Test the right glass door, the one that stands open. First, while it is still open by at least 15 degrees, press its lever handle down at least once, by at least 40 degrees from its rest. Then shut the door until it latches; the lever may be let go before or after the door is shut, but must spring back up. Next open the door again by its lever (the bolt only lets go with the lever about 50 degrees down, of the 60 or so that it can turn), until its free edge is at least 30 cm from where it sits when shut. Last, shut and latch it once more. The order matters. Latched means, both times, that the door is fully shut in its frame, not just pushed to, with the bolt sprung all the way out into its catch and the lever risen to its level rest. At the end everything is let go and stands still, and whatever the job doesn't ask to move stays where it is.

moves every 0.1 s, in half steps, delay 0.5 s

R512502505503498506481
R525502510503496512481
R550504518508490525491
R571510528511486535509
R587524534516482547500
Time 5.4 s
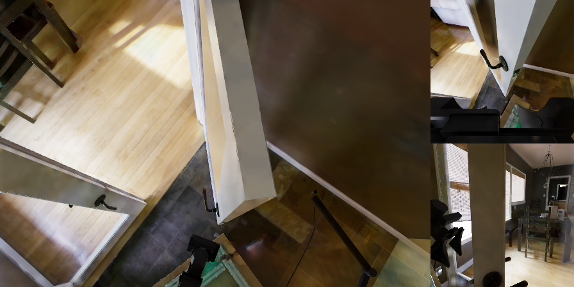C575 R491860238525568569594501465073

R588530538521476552500
R584526545529472558500
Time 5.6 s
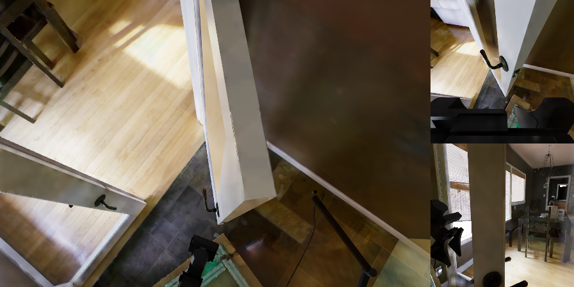C575 R492859238524567570594503465045

R581518549537472559500
R570512562542472561500
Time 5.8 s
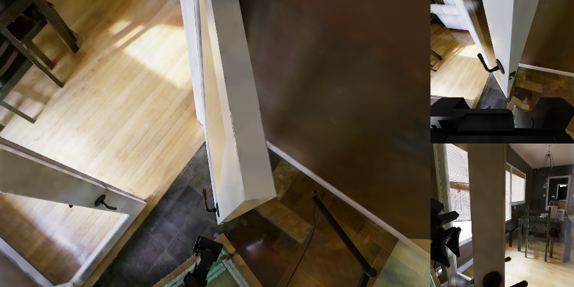C575 R500858239521566572593510463055

R561510571544474562500
R539506581539476559500
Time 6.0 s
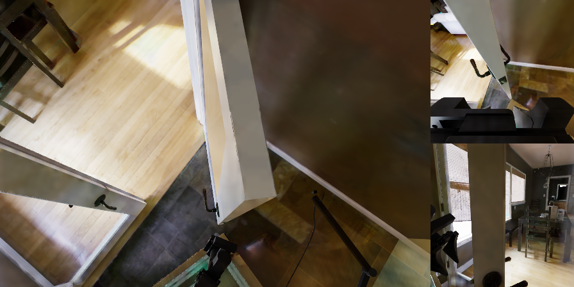C575 R510860241513565574591523464054

R523506582533478559500
R505502574525480552500
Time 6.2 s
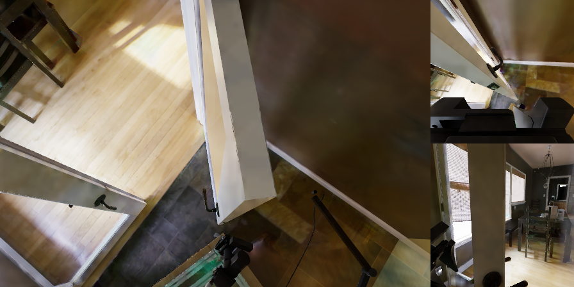C575 R520862244502561579587537469054

R498500566520484544500
R490504549513488537500
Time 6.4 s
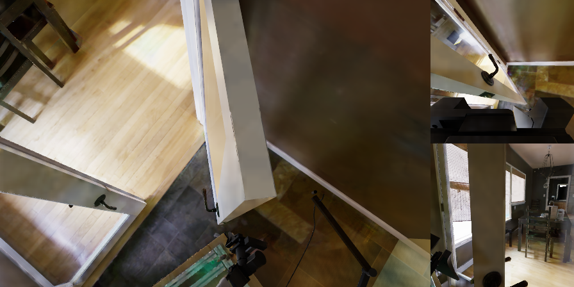C575 R527864249491552585583551477054

R485508539509490531500
R484512528504490524500
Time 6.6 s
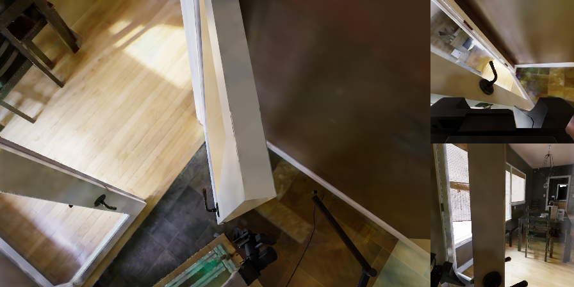C575 R531865255481543588577563486054

R488516519502492518500
R493520511499494514500
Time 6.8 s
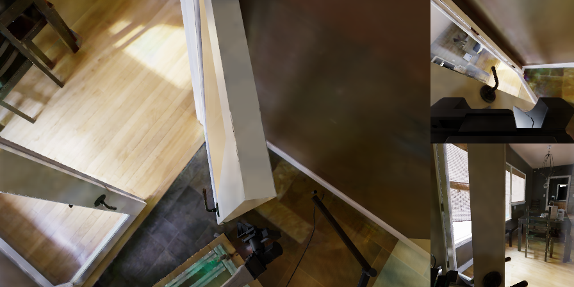C575 R533864260475536590571570492054

R493524509497496514500
R495526507497496514500
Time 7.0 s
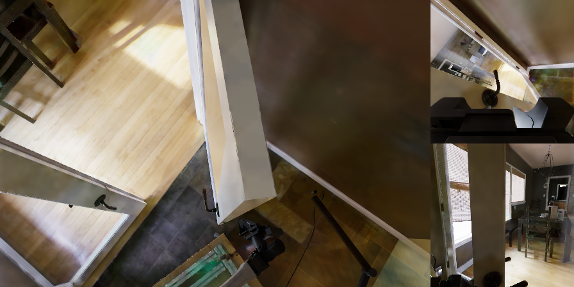C575 R533863263472532591567574495054

R495526507497496512500
R495526507497498510500
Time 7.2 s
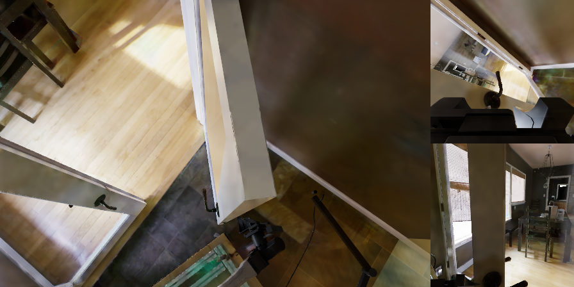C575 R532862264470530591566575497054

R494516505497498508500
R494504503
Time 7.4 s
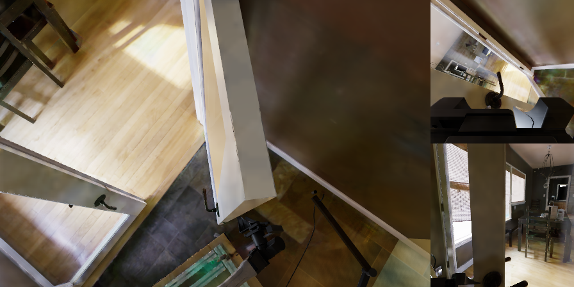C575 R532862264469529591566575498054

hold
hold
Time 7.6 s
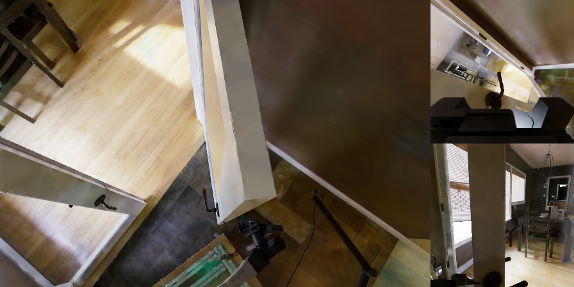C575 R532863265468529590564577498054

hold
hold
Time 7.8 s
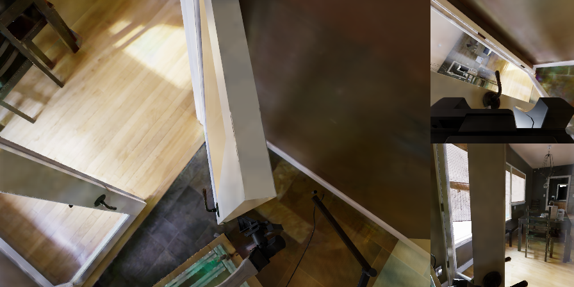C575 R532865265467529590562579498054

R499502514501498506500
R497502530503496510500
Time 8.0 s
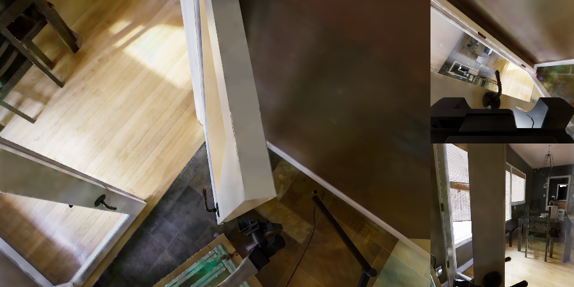C575 R531865265466528590561579498054

R487504559506490520500
R479504582508486527500
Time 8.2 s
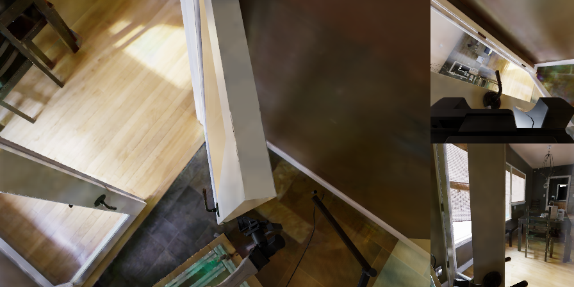C575 R531865265466528590561579498054

R470498595509484529500
R467492597509484531500
R471484585508486527500
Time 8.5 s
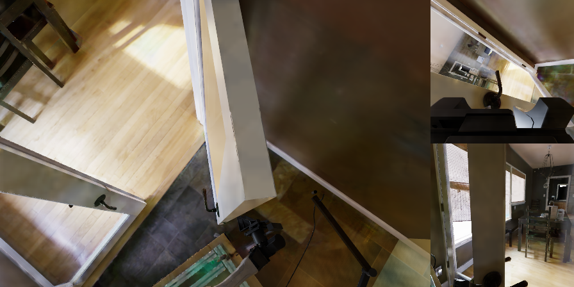C575 R531865267465527590559580499054

R479480574510488525500
R489480553508492521500
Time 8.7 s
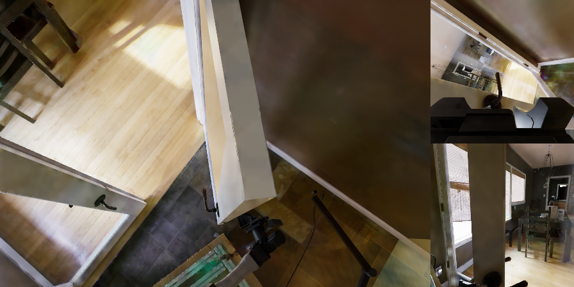C575 R530866273460524589554584502054

R496482541508494517500
R500484524505496512488
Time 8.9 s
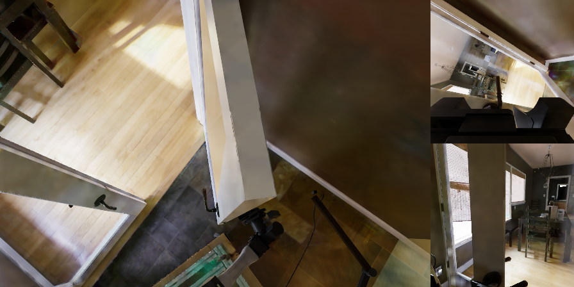C575 R526868281454519587546588505054

R501486514505498506488
R501488506504500502460
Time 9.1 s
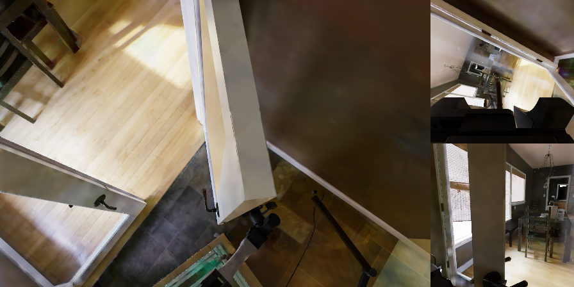C575 R523868288449515585540591508054

R500492504504500500462
R500496504504500500471
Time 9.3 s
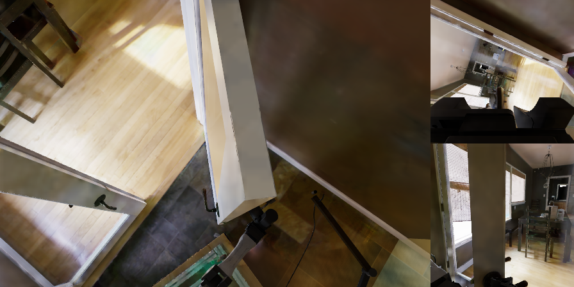C575 R523868292447511584534593510054

R502500502502500500487
R502500502502500500487
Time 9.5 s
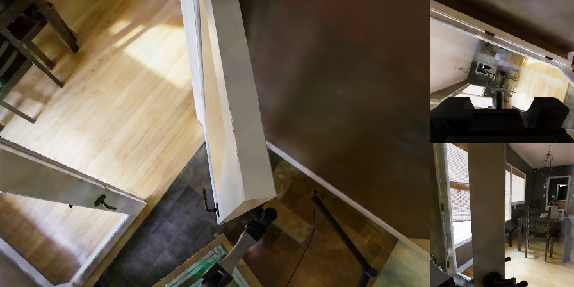C575 R523867293446509584532594511038

R502500504502502500487
R502500504
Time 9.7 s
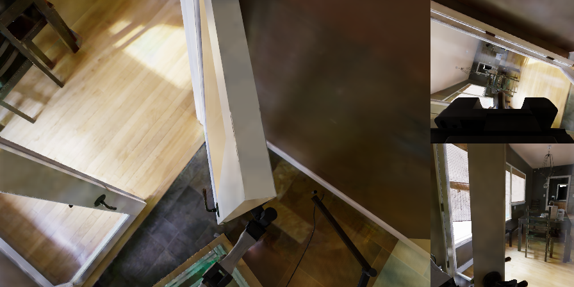C575 R523866293446508584532594512014

R502500502
R502502502
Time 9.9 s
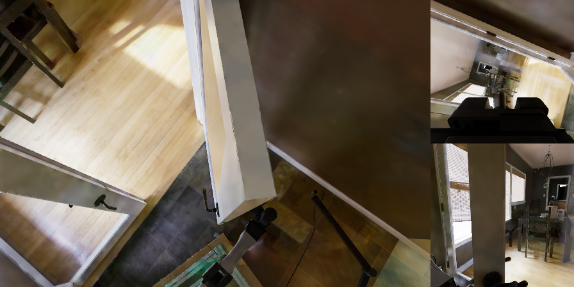C575 R523866293446507584531594512014

hold
hold
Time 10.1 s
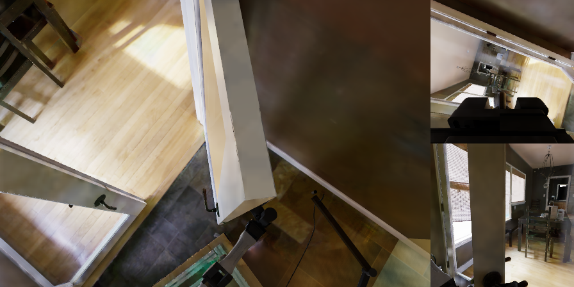C575 R523866293445507583531594512014

hold
hold
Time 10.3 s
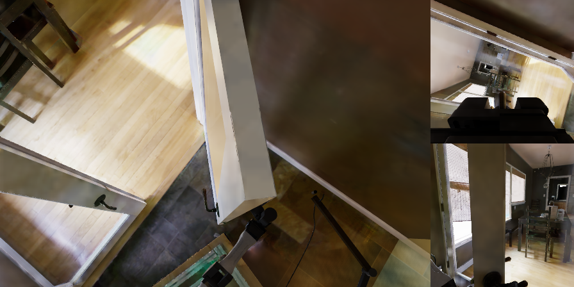C575 R523866293445507583531594513014

hold
R492502499
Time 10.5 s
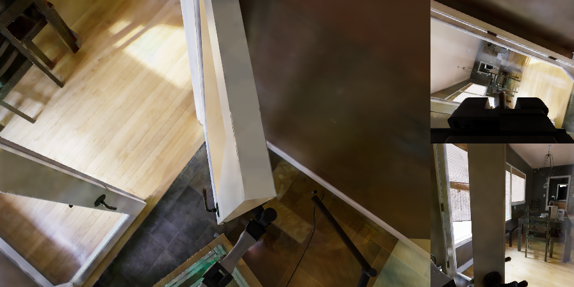C575 R523866293445506583530594513014

R484502495498504498490
R463504491498508498490
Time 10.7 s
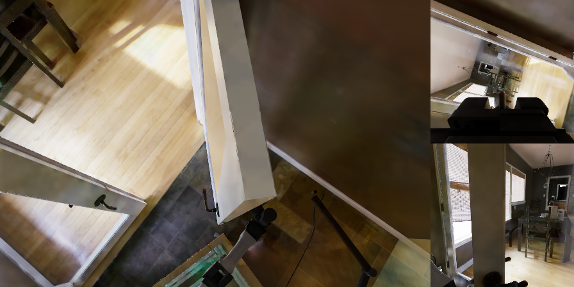C575 R523866293445506583530594513014

R443504489496510498490
R414510486484510497490
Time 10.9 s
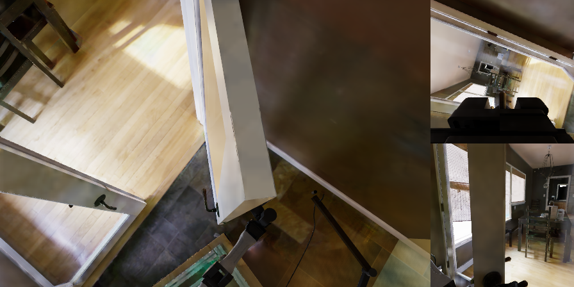C575 R523866293445506583530594513014

R388516482472506499490
R367528478450504500490
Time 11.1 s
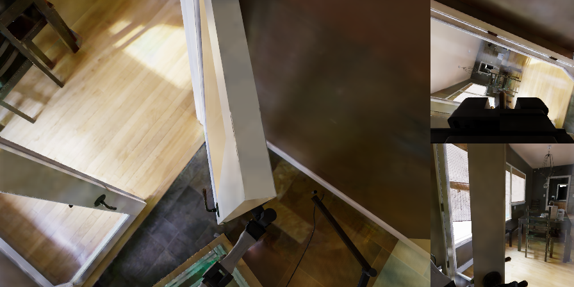C575 R523866293446506584531594513014

R353540475432504502490
R343554470410508508490
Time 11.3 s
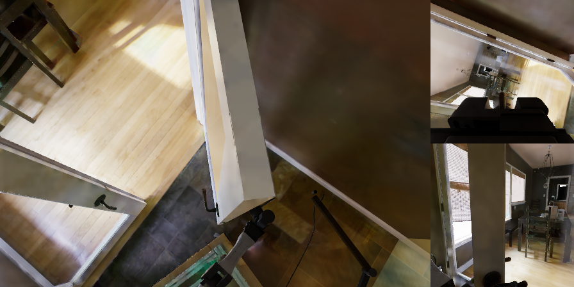C575 R521867293453507588533594510014

R338566466397512511490
R334566463391514512490
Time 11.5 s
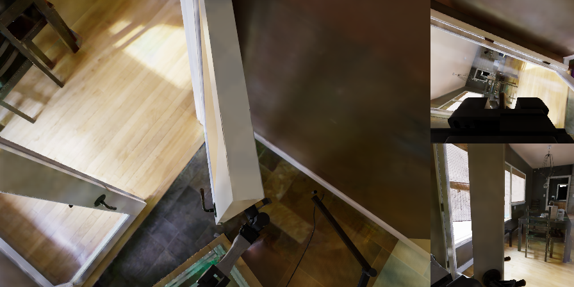C575 R517867293459511590534594505014

R332566459389516512490
R334556463401518511490
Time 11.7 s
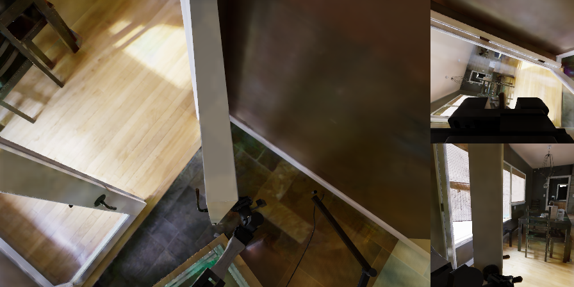C575 R510869292461521590536593494013

R340548466413520510490
R354534479436522508490
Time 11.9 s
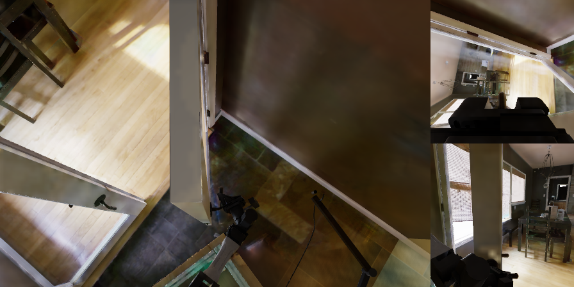C575 R502872290464537585533591474013

R366526488454526504490
R381518499470530501490
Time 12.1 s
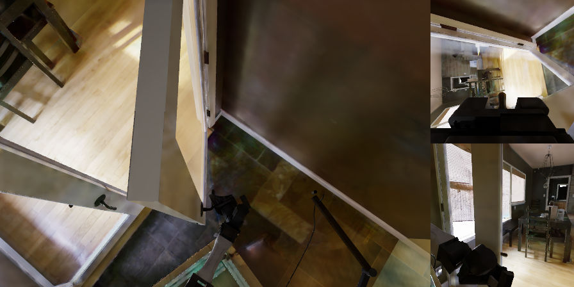C575 R491876288464556575528583451013

R398514503480532498490
R412510508490534495490
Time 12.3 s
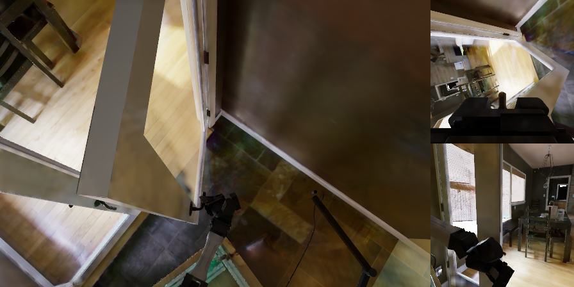C575 R479879287465570562525571434013

R423508511497534492490
R430500520513536487490
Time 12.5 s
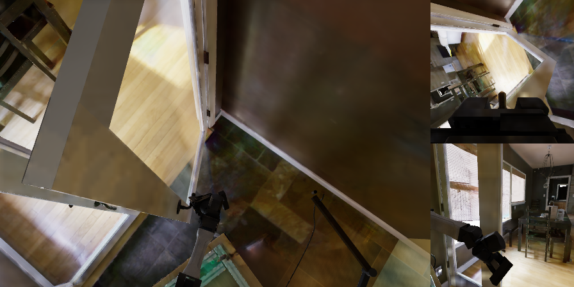C575 R465880287464575555522564427013

R432494528526536482490
R435484538542536476490
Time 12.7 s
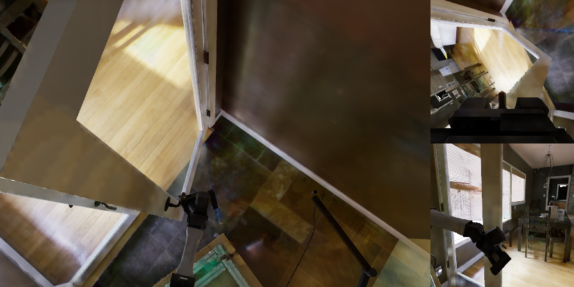C575 R454880289466576555517562424013

R434476544554536473490
R430466548563532468490
